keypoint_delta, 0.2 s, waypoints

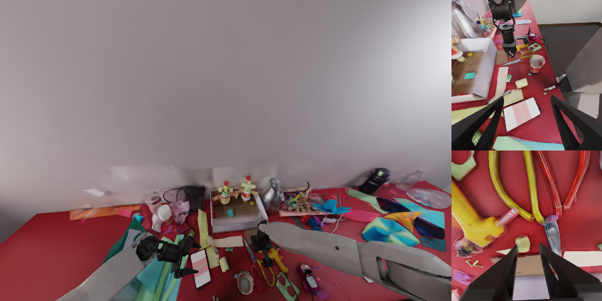R 194 867 299, 1 100 -1, -99 1 -11, 40. L -120 688 201, 82 57 1, 1 0 -100, 82. Base. Camera 894, 0 55 84, 100 0 0

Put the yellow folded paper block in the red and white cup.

R506499503503499500494499501 L500500500500500496500500505 B500500500
